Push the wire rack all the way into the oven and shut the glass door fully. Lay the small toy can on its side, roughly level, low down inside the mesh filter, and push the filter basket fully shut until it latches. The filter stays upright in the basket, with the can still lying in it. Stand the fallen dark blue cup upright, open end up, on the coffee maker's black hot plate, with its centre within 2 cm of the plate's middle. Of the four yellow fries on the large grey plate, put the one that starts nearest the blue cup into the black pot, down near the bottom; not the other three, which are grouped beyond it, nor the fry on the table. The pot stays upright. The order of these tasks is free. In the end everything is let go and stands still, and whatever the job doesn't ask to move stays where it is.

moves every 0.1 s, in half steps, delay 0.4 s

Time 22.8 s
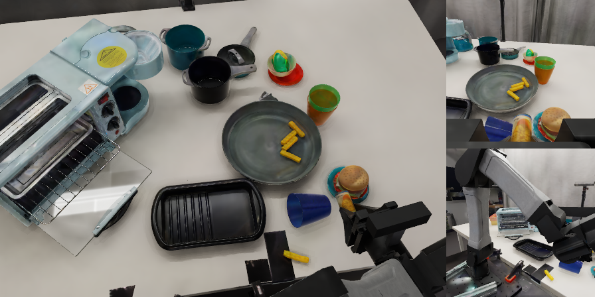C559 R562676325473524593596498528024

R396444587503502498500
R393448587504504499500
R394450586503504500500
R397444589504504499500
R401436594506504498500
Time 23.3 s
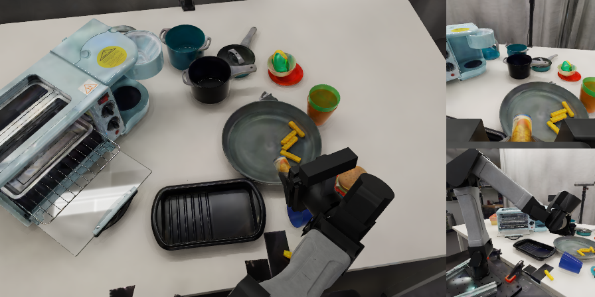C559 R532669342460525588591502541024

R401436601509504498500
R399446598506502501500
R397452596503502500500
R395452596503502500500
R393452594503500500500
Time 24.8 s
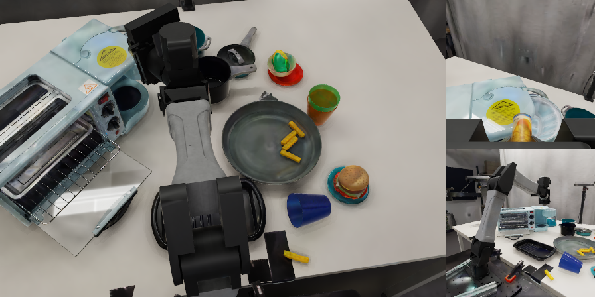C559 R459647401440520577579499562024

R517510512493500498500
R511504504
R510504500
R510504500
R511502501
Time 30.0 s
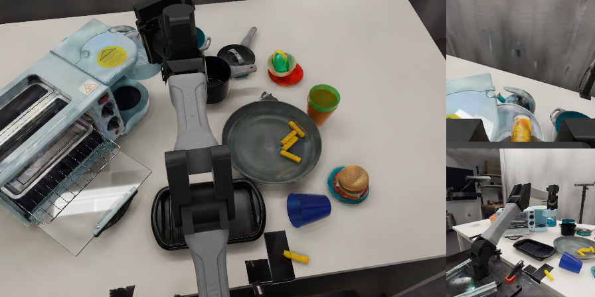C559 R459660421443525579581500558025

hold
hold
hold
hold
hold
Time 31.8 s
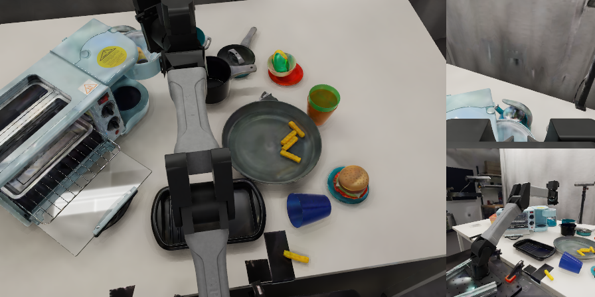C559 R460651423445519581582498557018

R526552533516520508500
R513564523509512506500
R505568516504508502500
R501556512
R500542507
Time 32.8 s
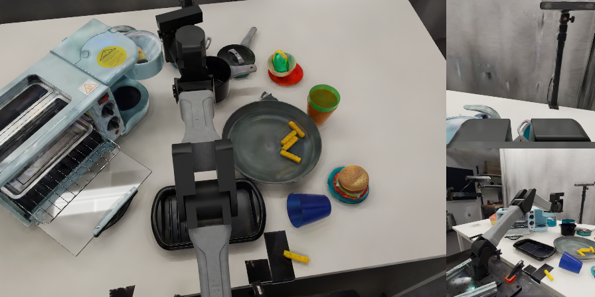C559 R470663432463503593593499538000

R501532502
R501532502
R501526502
R500514500
hold
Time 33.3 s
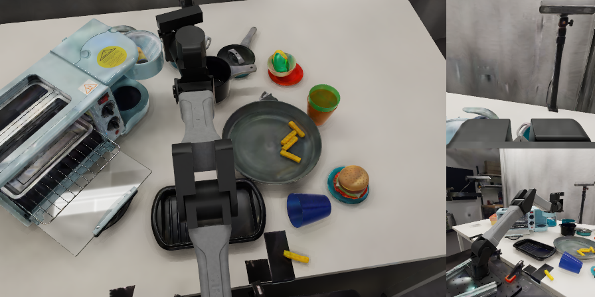C559 R471663433463501593593499537000

R500494500
R500490500
R500492500
R500492500
R500492500
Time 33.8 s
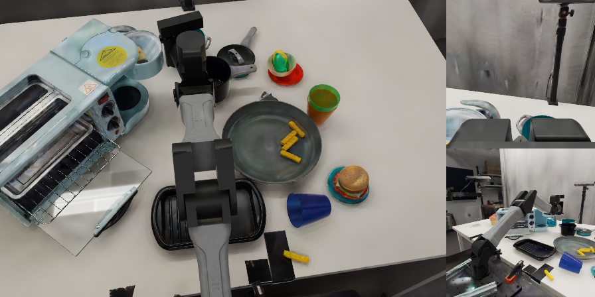C559 R471668433463504593593500537000

R500492500
R500492500
R500492500
R500492500
R500492500
R500492500
R500492500
R498492501
R497492500
R500492500
R496492498502498503500
R492492496504496502500
R480492490509490506500
R471494485513486507500
R458498472517476509500
R451496462521468511500
R448488452524460512500
R450478445525454513500
R447478435521448511500
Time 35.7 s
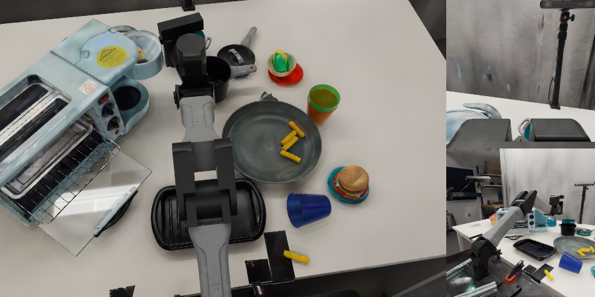C559 R469668432460499592592501540000

R445482429519444511500
R444484427513444507500
R444486427511444504500
R438492426504444499500
R431498427502444496500
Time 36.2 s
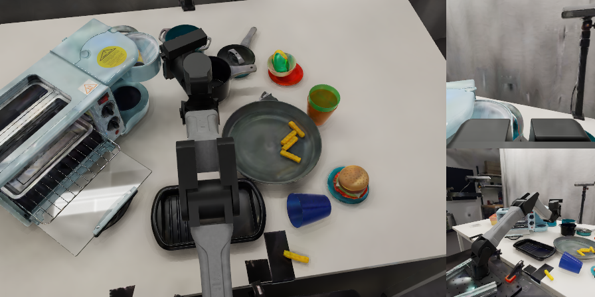C559 R464669425445487582583503556000

R426506430499450496500
R426508433498454494500
R427508440499464498500
R425506444500470500500
R432506454501478502500
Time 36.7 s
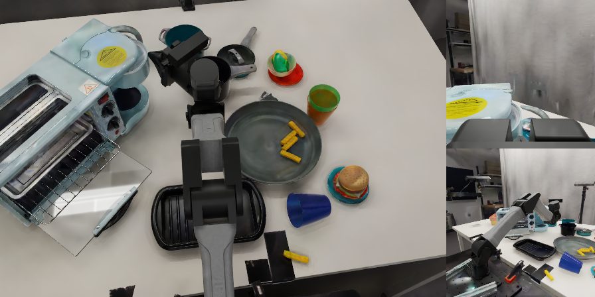C559 R458666416426482565566502575000

R438506462501482502500
R451506469501488502500
R462506476500490500500
R462506476498490501500
R461506479498490501500
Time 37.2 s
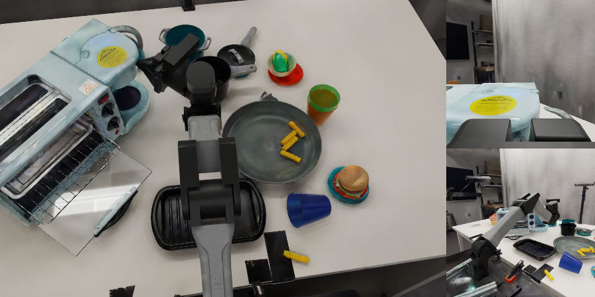C559 R451666410417481552553501585000

R461506479498490501500
R460506478500490500500
R464506480500490500500
R465504481499490498500
R465504481497490500500
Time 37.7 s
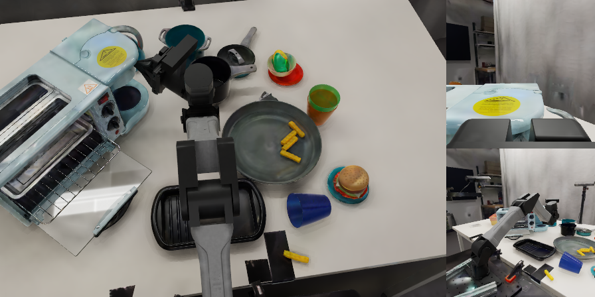C559 R451666410417481553554501584000

R467504480497490500500
R467504480497488500500
R465504481497488500500
R465504481496488498500
R465504481496488498500
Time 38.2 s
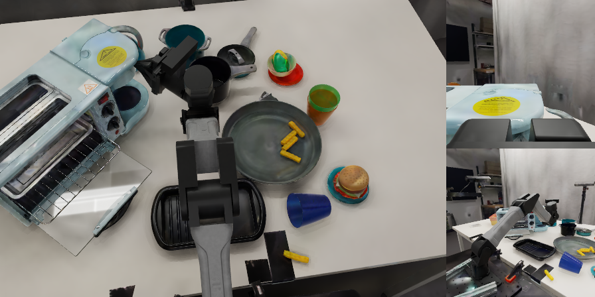C559 R451666410418480553554501584000

R475502481498488497500
R483500481496488498500
R506494478495490496500
R529486475492494493500
R554470466483506481500
R581450468476522468500
R607430471464544460514
R619426477456560453505
R640466479436572463506
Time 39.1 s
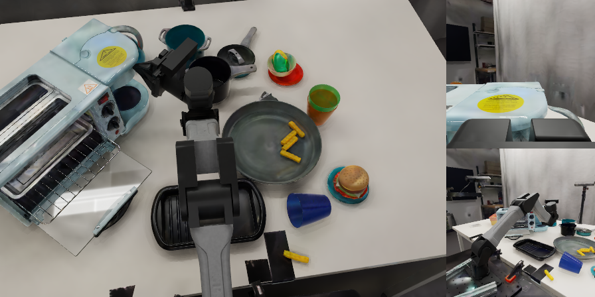C559 R451667407417482552553503585000

R650522476416578476500
R658574472398582498508
R667594468390588514506
R668584457392592527507
R665554449402596533505
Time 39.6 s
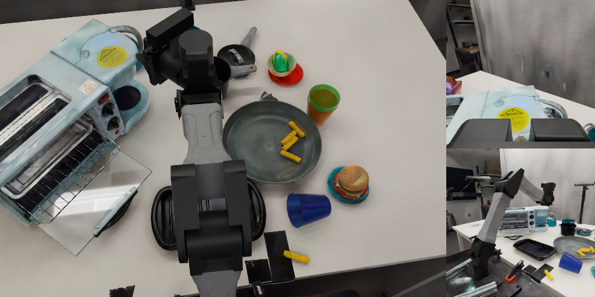C559 R460647397430511570571511569002

R657524445414600533506
R651508444422602532500
R648506440427604530506
R648510437431606528505
R649520431433610524506
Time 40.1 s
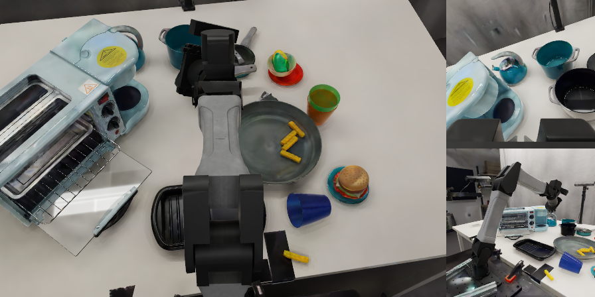C559 R480663391459550576587546516008

R646526428433612521500
R646534428436612519506
R645546427437612516505
R646558421437612510507
R645560417436614506500
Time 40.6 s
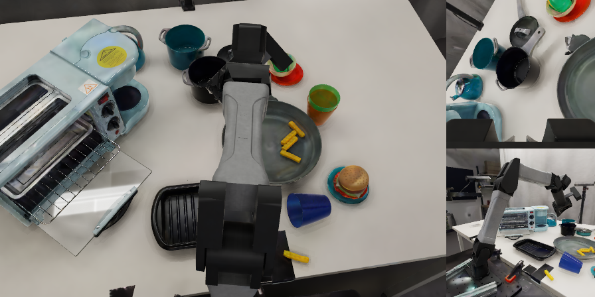C559 R502663383492577564562554443016

R643554413442612499506
R640546413445610494500
R631550417451598489505
R621556425456588488500
R600576443463566488500
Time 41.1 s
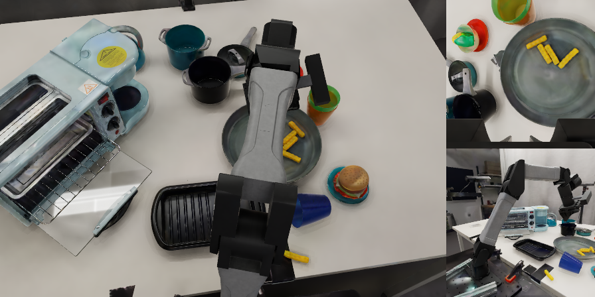C559 R520667376515591538513536408023

R583588464470548490500
R569590482480530493500
R560584497487520493500
R557560499492514493500
R555546496495510494500
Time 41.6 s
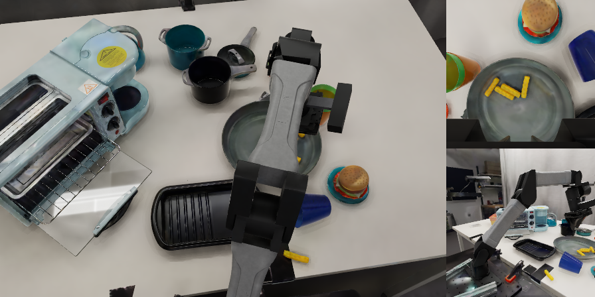C559 R536676370529595506466516407027

R550532489495508494500
R548524484494508495500
R548518481494508495500
R547514479494508495500
R547514479492508496500
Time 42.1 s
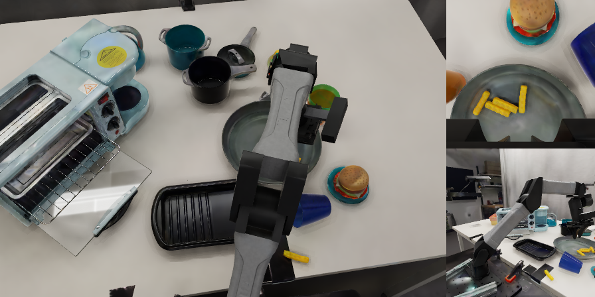C559 R538689372530595500460513409027

R547514476492508496500
R541512478492506496500
R525508483493504498500
R506506491
R493502498
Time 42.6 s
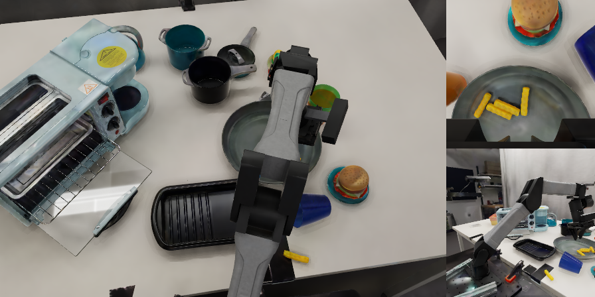C559 R540689372531595500459513410027

R493498500
R495494504
R498494504
R498494504
R497498502
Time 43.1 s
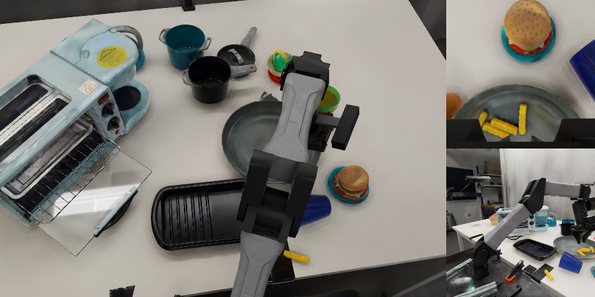C559 R546691369532595495456510411027

R497498502
R497498502
R498498504
R498498504
R498498504
R497498502
R497498502
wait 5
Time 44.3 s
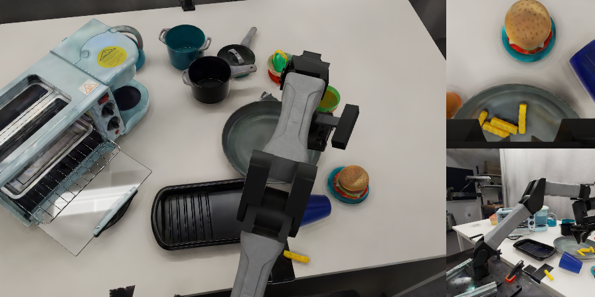C559 R545691369532595495456511411027

R502504499
R503512498
R508530494500504500500
R513544490500508500500
R520548493502510499500
R524538502506510498500
R527526509509508496500
R530522507509508496500
R528516504508506497500
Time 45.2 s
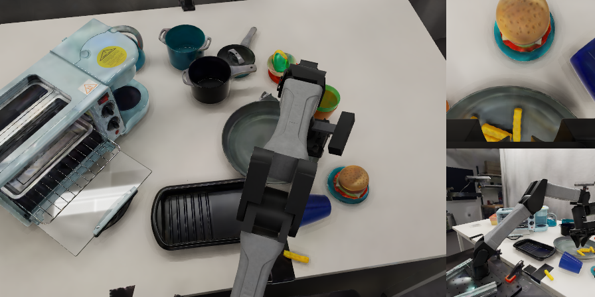C559 R545698367531595492456507411027

R524510502506506498500
R520500503503506498500
R516496501
R513496497
R513496497
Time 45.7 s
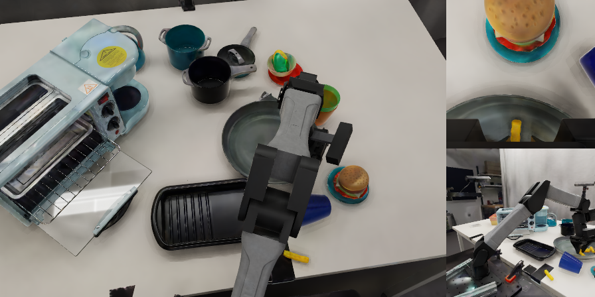C559 R546705368532595493454509411027

R513496497
R513496497
R512496499
R507496500
hold
R499502496
R499504496
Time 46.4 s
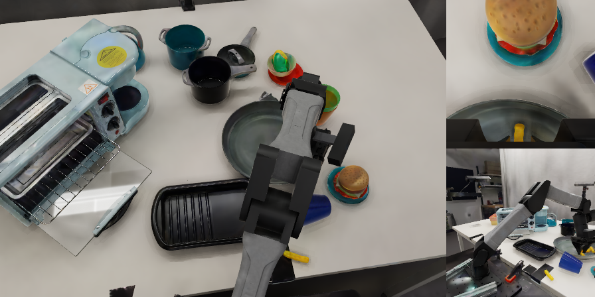C559 R548705368532595494453510412027

R499504496
R498504497
R499504498
R499504498
R499504498
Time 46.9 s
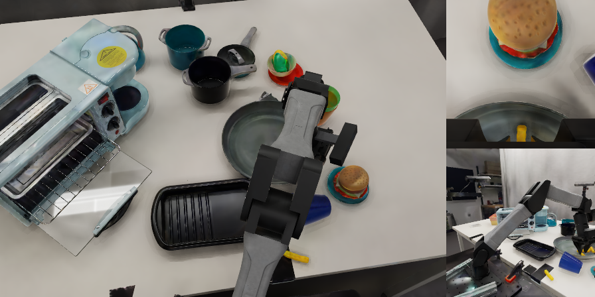C559 R549705368532594494452511413027

R499504498
R499504498
R499504498
R499504498
R499504498
R499504498
hold
R499504498
hold
R499504498500498500480
R499502498500498500480
R498500501501500502490
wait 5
